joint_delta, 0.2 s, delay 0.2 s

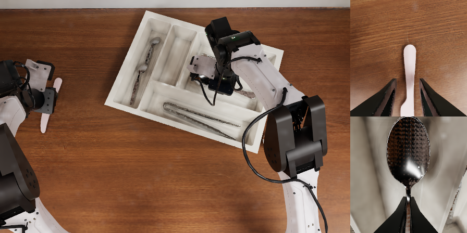R joints 18 137 115 -62 5 -53, 471 -109 36, 11 -4 -99, 93 -34 12, 6. L joints 21 117 72 -17 16 30, 448 381 29, 50 -9 -86, -20 -98 -2, 35. Camera 59 51 903, 34 -3 -94, -2 -100 2

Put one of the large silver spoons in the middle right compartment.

R498520497511496499494 L499524497507500487501
